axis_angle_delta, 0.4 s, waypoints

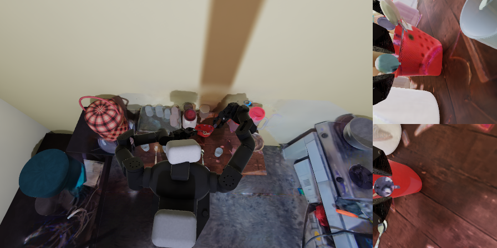R 524 -243 129, -20 37 -91, -86 -50 -1, 32. L 473 -75 127, 56 -57 -60, 57 79 -23, 31. Camera -160 -27 1411, 47 2 -88, 7 -100 2

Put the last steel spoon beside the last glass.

right position: -0.1 0.0 0.0; gripper: 2.4
left position: 0.1 0.1 0.0; rotation: 0.00 0.05 1.00 0.4; gripper: 2.5
